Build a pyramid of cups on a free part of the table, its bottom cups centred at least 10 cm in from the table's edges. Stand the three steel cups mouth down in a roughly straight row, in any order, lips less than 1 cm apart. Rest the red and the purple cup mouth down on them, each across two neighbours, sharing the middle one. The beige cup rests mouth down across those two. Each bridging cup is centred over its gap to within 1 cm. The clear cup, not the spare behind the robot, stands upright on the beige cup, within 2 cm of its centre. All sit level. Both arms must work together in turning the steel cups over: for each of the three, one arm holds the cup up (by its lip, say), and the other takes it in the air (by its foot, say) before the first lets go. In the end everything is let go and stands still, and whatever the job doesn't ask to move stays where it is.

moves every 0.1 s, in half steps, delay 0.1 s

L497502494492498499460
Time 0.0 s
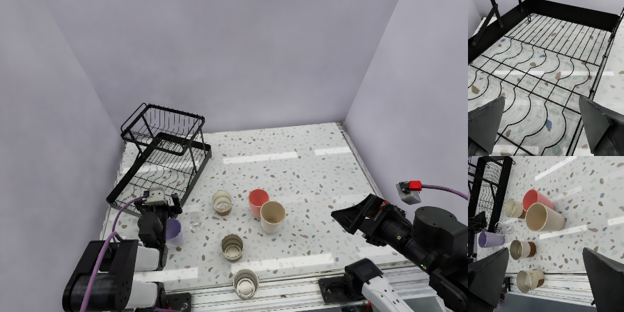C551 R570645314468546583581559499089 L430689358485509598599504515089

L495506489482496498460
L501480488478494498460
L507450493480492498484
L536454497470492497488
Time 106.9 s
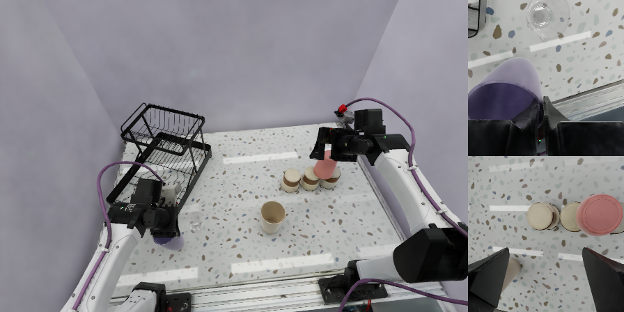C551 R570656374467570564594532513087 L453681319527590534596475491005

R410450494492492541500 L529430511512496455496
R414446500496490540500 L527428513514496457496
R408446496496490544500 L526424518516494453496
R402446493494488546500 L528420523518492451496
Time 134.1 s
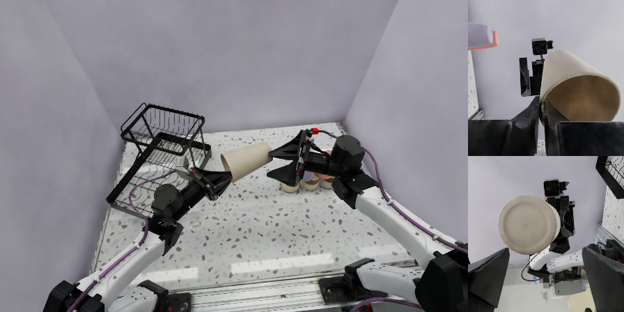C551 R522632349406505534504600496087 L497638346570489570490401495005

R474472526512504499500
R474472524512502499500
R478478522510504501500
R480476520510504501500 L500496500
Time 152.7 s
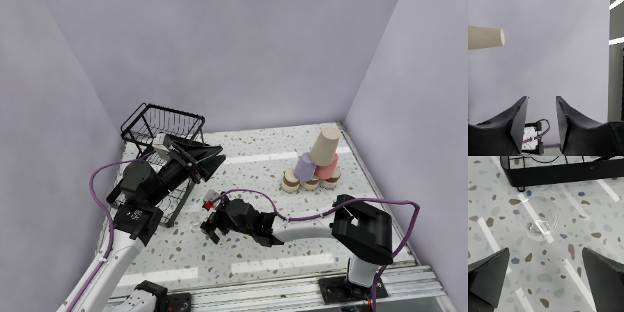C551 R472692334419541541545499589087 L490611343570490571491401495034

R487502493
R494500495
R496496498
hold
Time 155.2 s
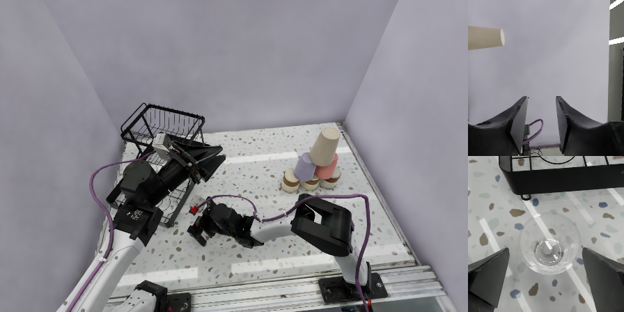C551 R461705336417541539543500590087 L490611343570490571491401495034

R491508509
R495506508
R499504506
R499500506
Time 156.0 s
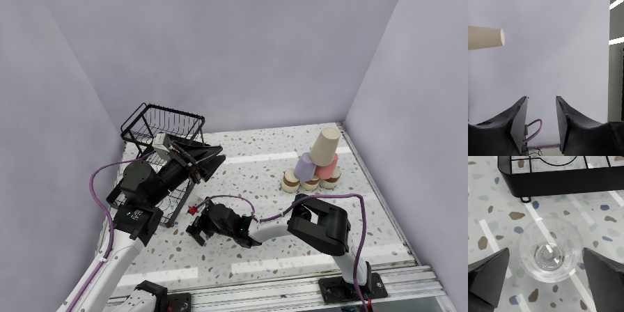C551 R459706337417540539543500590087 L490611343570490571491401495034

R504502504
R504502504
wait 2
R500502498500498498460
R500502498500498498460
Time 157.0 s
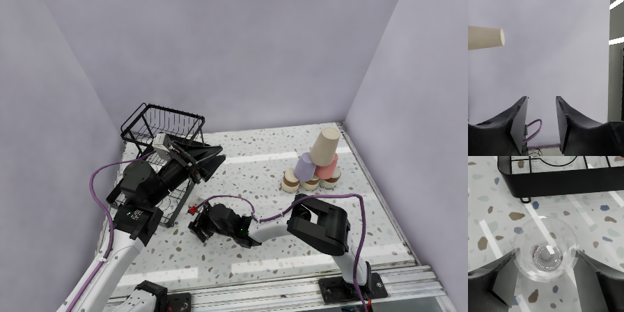C551 R459706337417540539543500590061 L490611343570490571491401495034

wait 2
R506508499499500494490
R512516497497500490490
R514500499495502489490
R518486502495504489490
R530454507495508491490
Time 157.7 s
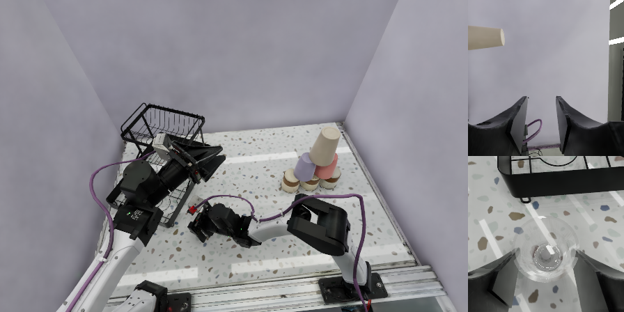C551 R459706337417541539543500590061 L490611343570490571491401495034

R539422508497512494490
R570398520498520496490
R591376536502528504490
R616378547502532504490
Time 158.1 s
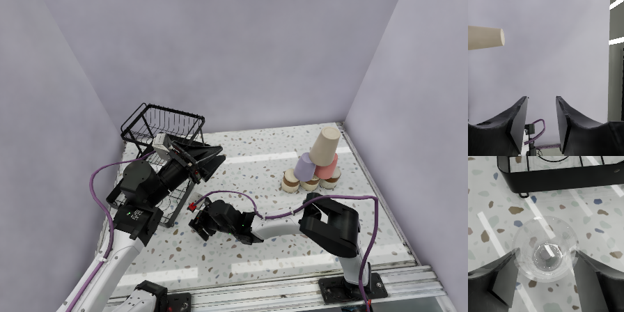C551 R464696338421545541546499589061 L490611343570490571491401495034

R634398548500536502490
R638420545498536498490
R639432539497534494490
R637434537497534494490
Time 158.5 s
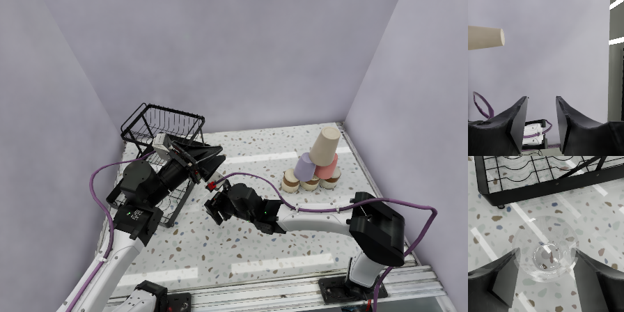C551 R482679345427542554559500581061 L490611343570490571491401495034

R639430537496534496490
R639432535496534496490
R642436533497534494490
R638440531495532493490
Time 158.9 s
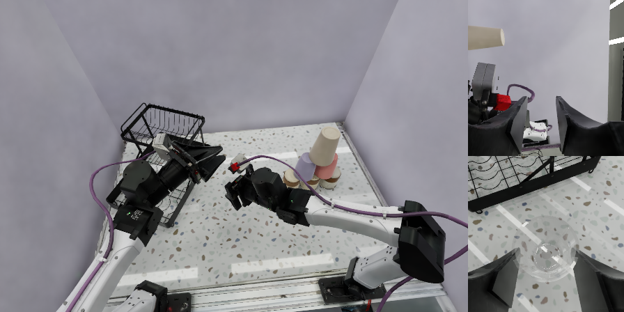C551 R497666351434541563569500572061 L490611343570490571491401495034

R634440530495530493490
R628432530494530495490
R622416529498528498490
R620406529500526500490
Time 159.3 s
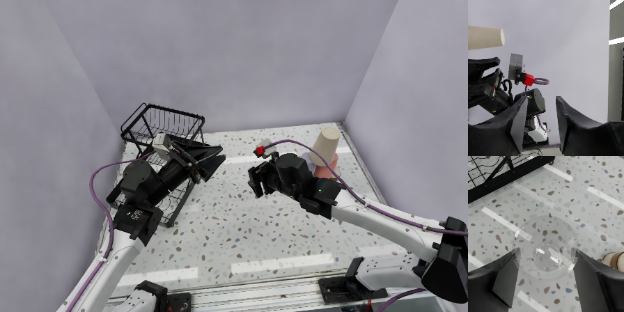C551 R517658357446544572580499561061 L490611343570490571491401495034

R622406529500528500490
R622410529500528500490
R620416529498526498490
R618420525498526498490
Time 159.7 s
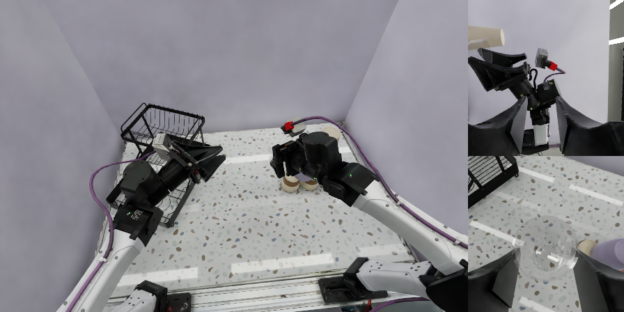C551 R535643365459543581589499546061 L490611343570490571491401495034

R618418525498524498490
R616418523498524498490
R612420524496524498490
R610426528496524498490
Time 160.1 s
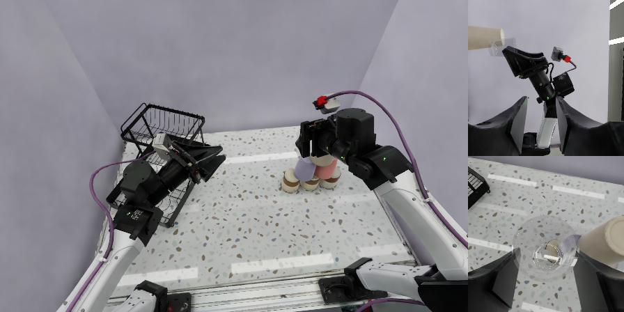C551 R557626371475540588596500527061 L490611343570490571491401495034

R608432530494524497490
R600444529498522500490
R588448526500520500490
R553478513500510500490
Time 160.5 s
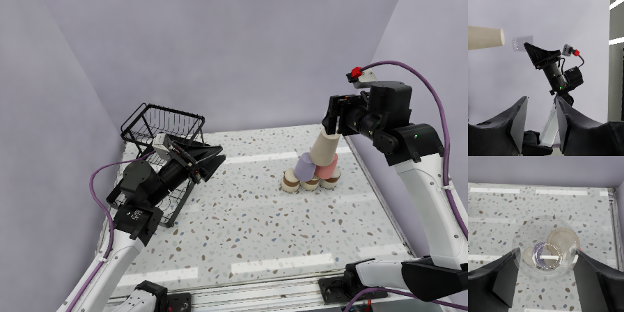C551 R573616377488540591599500513061 L490611343570490571491401495034

R524498504
R502516496
R498522496
R500526496
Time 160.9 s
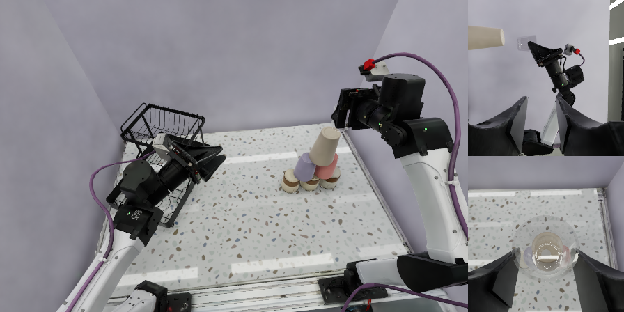C551 R577614379492540591600500509061 L490611343570490571491401495034

R502514496
R502496496
R502484496508500501490
R502484496508500501490
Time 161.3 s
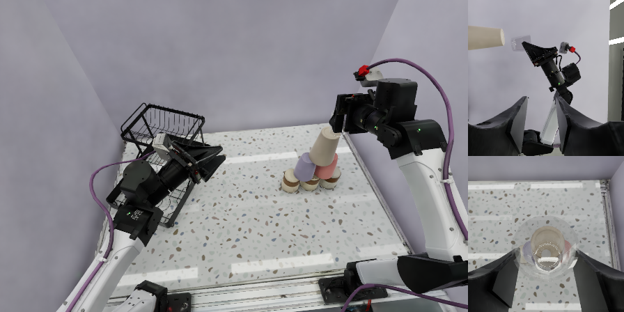C551 R577618379491544590600500510061 L490611343570490571491401495034

R502488496508498501490
R502486496508500501490
R502488496506500501490
R500492498
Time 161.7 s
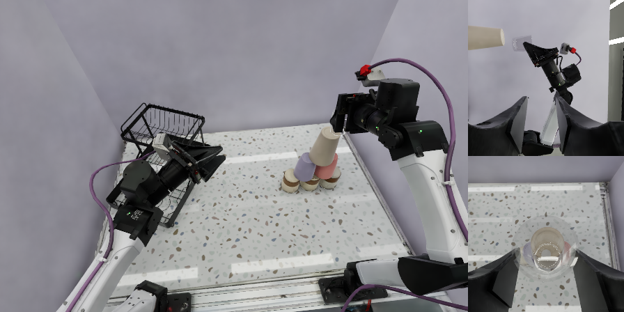C551 R577617378491542590600500510061 L490611343570490571491401495034

hold
R500504502
R500506502
R500506502
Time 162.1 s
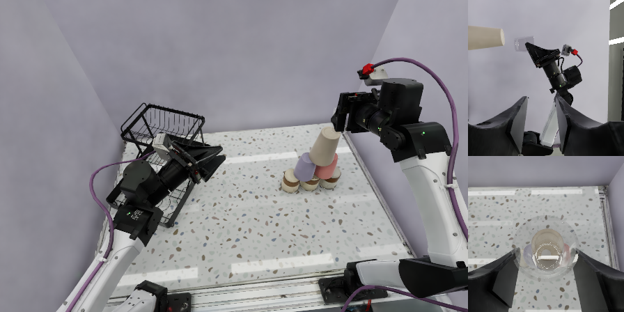C551 R577616378491540591600500510061 L490611343570490571491401495034

R500506502
R500504502
R500504500
hold
hold
hold
hold
R500504502
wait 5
R499494512504500500507
R498486522508500501500
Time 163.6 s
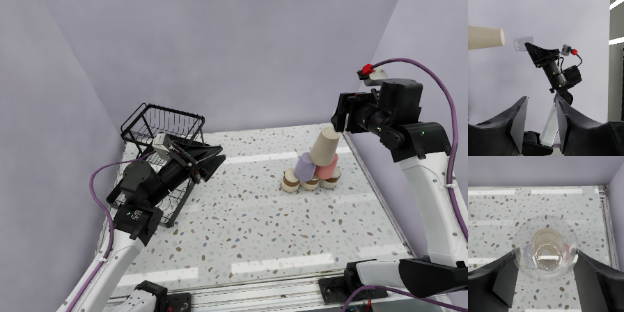C551 R577616378491540591600500510061 L490611343570490571491401495034

R499496534508498501500
R498504540508498501500
R498514540
R497522536504500500500
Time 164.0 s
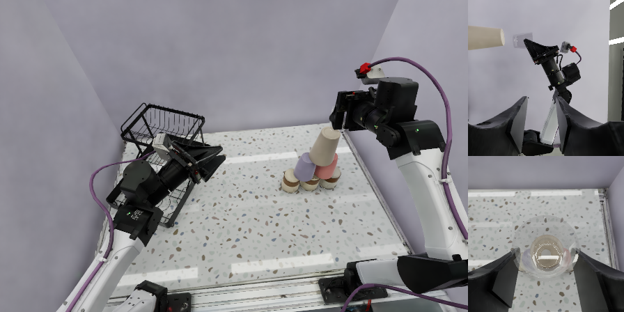C551 R578618382491540591600500510062 L490611343570490571491401495034

R498518526
R498514518
R499512510
R500510504504500500500
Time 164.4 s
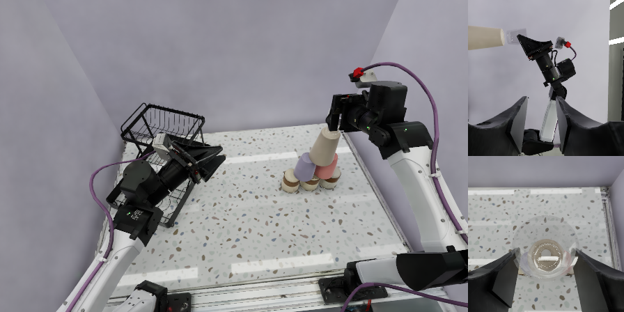C551 R577624385491541591600500510062 L490611343570490571491401495034

hold
R500490498508500501500
R501494494506500501500
R501500492
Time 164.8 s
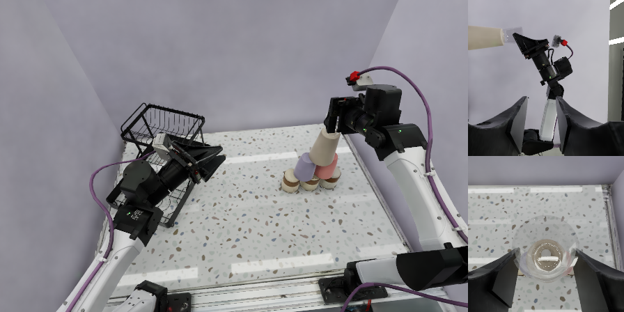C551 R577626387491541591600500510062 L490611343570490571491401495034

R501504490500500500500
R501510488
R501510490
R501510490
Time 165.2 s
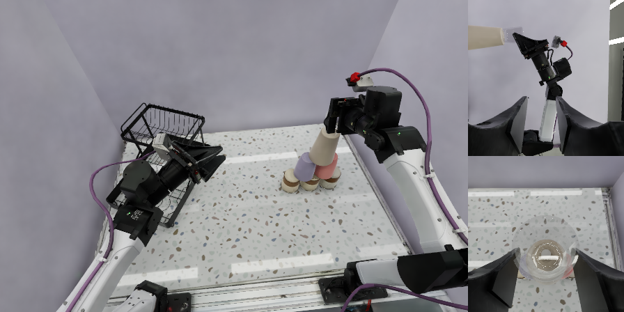C551 R577626386491539592600500510062 L490611343570490571491401495034

R501508488
R501510490
R501508488
R501510490
R501508492
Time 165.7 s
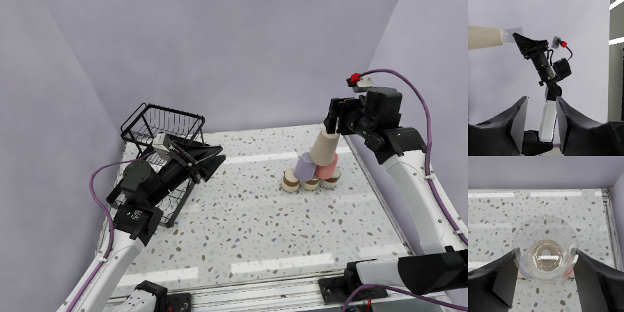C551 R577626386491539592600500510062 L490611343570490571491401495034

R501508492
R501508494
R501508494
R500508496
R500508496
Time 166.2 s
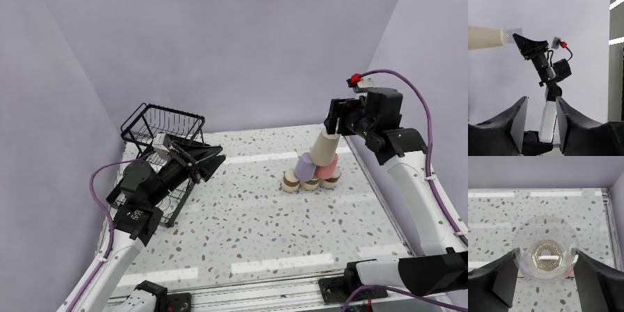C551 R577626385491539592600500510062 L490611343570490571491401495034

R500508496
R500508498
R500508498
R500508498
R500508498
R500508498
R500506500
R500508500
R500506500
R500506500
R500506500
R500506500
R500506500
R500506500498500500527
R500506500498500500527
R500498504502500500521
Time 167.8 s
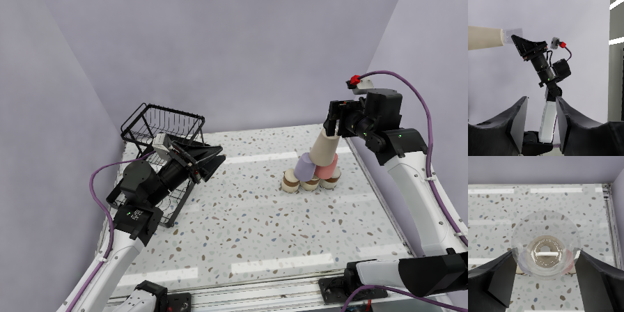C551 R577631383491546589600499510086 L490611343570490571491401495034

R499470516514500501500
R498458518518500502500
R498458518518500502500
R499460516518498502500
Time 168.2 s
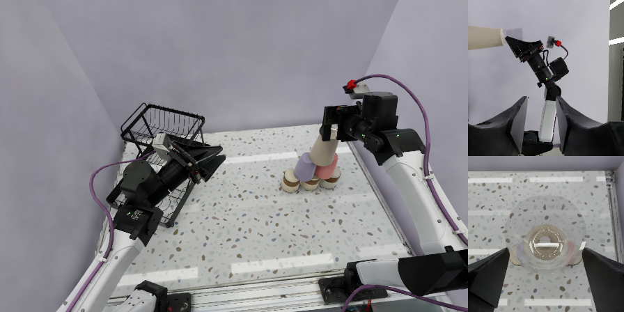C551 R577632383492547588600499510087 L490611343570490571491401495034

R499470510512500501500
R500484500504500500500
R501488486
R504486474
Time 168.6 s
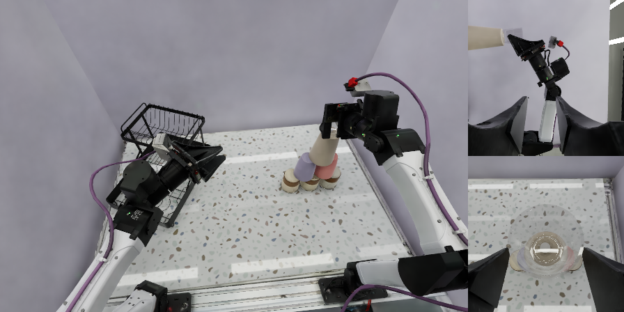C551 R577630384491544589600499510087 L490611343570490571491401495034

R507474448
R509462424
R513450405
R513448403
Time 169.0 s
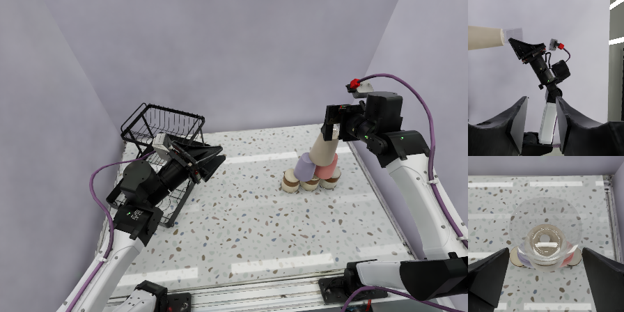C551 R578628380491545589600499510087 L490611343570490571491401495034

R510458417
R509460423500500500500
R509462423
R506464430500500500500
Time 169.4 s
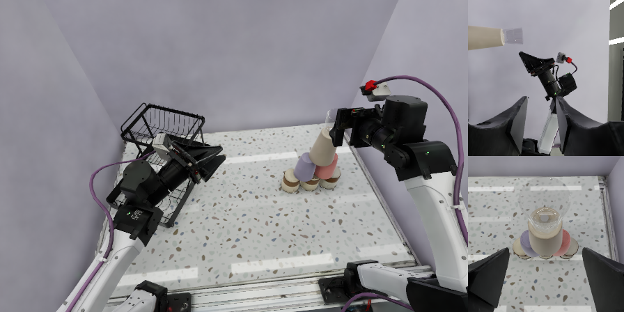C551 R579621368491542590600499510087 L490611343570490571491401495034

R506466438
R504480456
R503490470
R502498482
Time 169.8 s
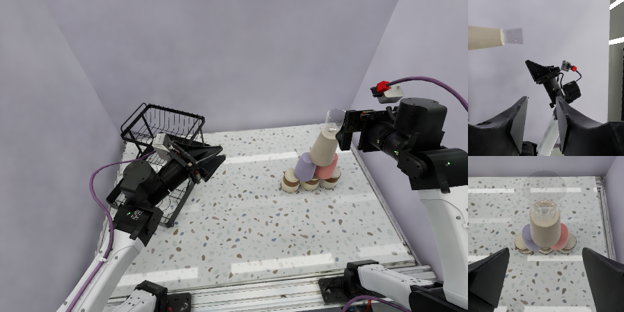C551 R580616362491540591600499510087 L490611343570490571491401495034

R499498486
R499496488
R499494488
R501496490
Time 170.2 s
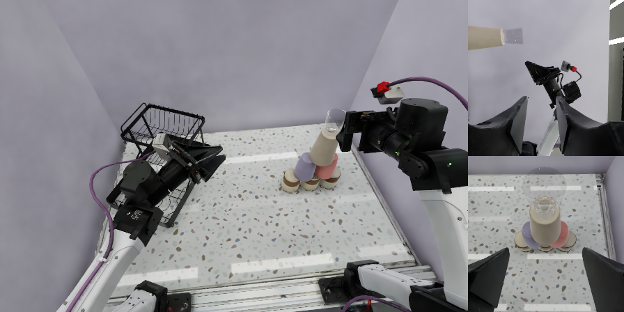C551 R580616361491541591600499510087 L490611343570490571491401495034

R501498492
R500500496
hold
hold
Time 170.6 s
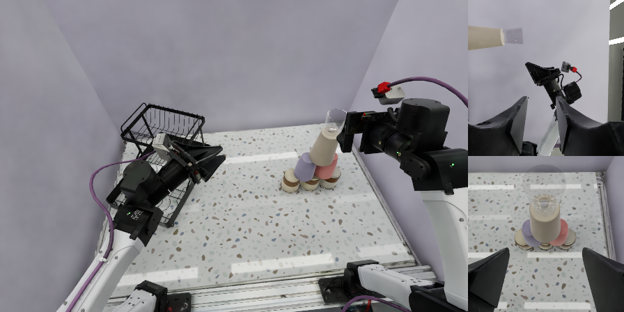C551 R580617361491542590600499510087 L490611343570490571491401495034

hold
hold
hold
hold
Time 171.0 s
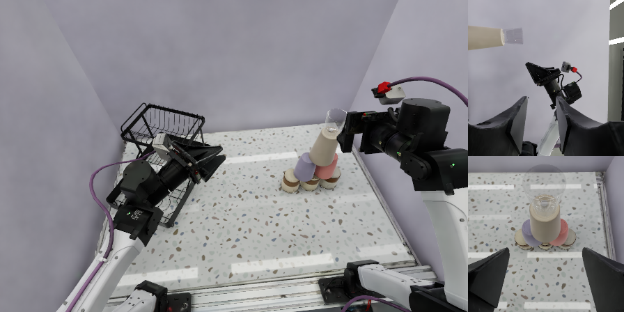C551 R580616360491542590600499510087 L490611343570490571491401495034

hold
hold
hold
hold
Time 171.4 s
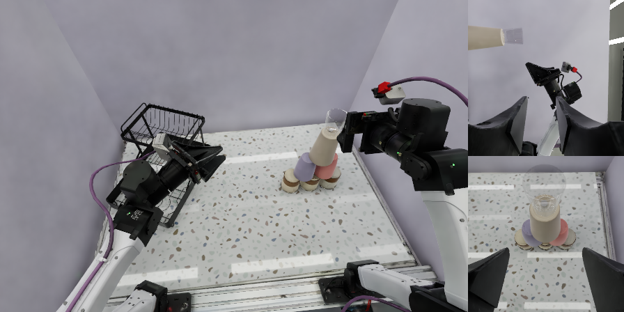C551 R580616360491542590600499510087 L490611343570490571491401495034

hold
hold
hold
hold
